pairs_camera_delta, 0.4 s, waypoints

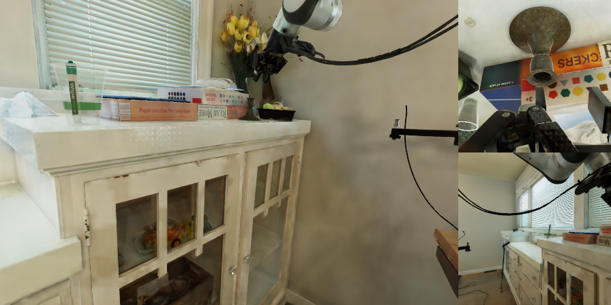R 115 -271 876, -37 69 62, -83 6 -56, 42. Camera 63, 6 -98 -20

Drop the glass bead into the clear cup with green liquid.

position x=+69 y=-1 z=+67 rotation rx=-1.6 ry=+4.2 rz=-0.1 grip=+1
